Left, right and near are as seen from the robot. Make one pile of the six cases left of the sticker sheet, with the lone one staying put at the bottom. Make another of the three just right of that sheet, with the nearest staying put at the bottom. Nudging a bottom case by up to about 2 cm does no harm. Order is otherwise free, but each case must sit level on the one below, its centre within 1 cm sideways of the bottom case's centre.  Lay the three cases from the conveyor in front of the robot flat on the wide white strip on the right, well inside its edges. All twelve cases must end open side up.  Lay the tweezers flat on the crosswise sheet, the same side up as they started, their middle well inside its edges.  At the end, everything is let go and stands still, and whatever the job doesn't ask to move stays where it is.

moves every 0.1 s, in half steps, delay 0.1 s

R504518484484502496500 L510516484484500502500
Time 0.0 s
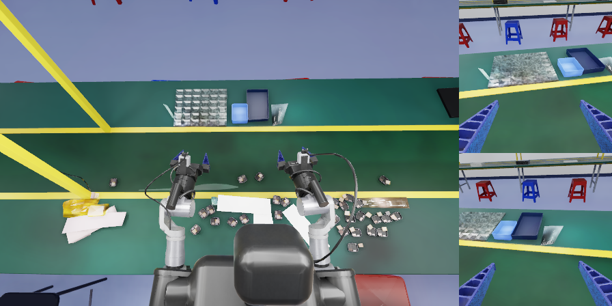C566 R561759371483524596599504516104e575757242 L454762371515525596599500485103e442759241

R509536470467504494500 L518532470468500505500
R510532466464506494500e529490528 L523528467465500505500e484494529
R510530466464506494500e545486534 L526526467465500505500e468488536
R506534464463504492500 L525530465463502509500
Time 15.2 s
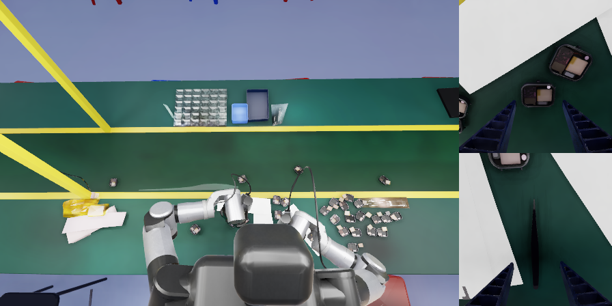C566 R554813278500600501600500495053e606744245 L495812301501600500580500441059e435731288

R494514494500498500484 L499512501
R497512494e515484522 L500512500
R500514497e518480528 L499514499
R504514501 L499514499
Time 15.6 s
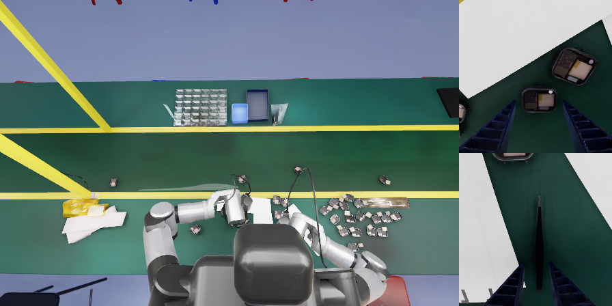C566 R553815277499600501600501496031e607743246 L495815302501600501581500441059e436731288

R499510499 L499510499
R500504500 L500504500
Re504494510
Re504494510
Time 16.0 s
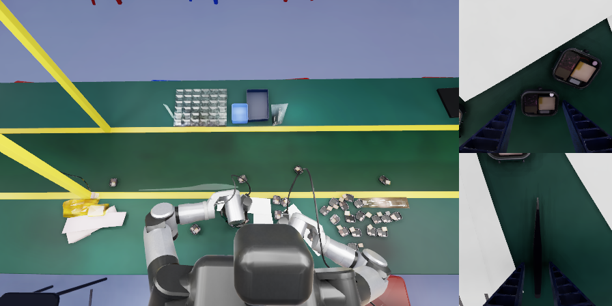C566 R554817277500600501600500496031e608742248 L495816302500600500581500441059e436732287

hold
hold
hold
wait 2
R501500501499500499469 L500500500500500500460
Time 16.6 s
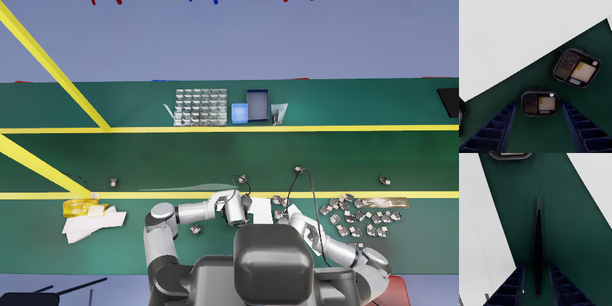C566 R554817277500600501600500496031e608741249 L495816302500600500580500441059e436732287

R501500501499500499469 L500500500500500500460
R499500499500500500483 L500500500500500500460
R499500499500500500493 L500500500500500500460
R499500499500500500493 L500500500500500500460
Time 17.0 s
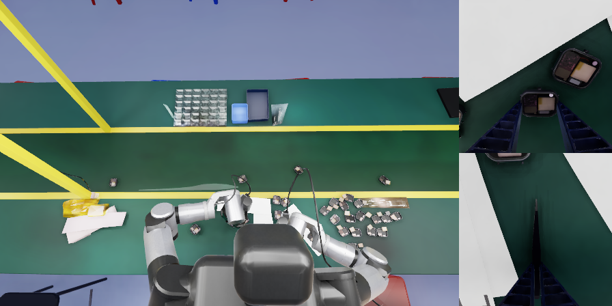C566 R554817277500600501600500496009e608741249 L495816302500600500580500441044e436732287

R499500499500500500493 L500500500500500500460
R499480499 L500480500
R500460500 L500460500
R488458522501484501493 L486458500500502500490
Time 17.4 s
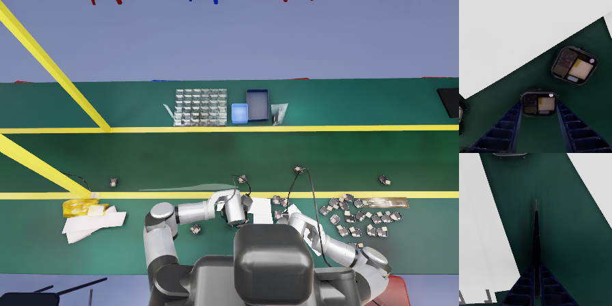C566 R554814276500600500600500496009e608740250 L495814301500600500580500441044e435731288

R474466539501468501493e492478572 L473466496500504500490
R466478548501464501493e482474588 L462476494
R470488552501462499493 L459482494500504500490
R466492550501462499493 L453488491500506500490
